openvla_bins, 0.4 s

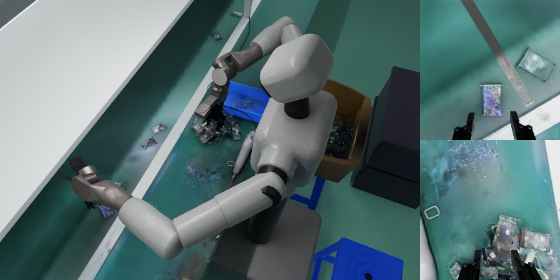R 13 -60 1425, -15 74 66, -81 -47 34, 42. L -409 230 1253, -16 37 91, 80 -49 34, 50. Camera 1236, 0 -58 -81

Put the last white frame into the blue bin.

134 161 117 131 73 51 151 128 128 128 128 128 128 180
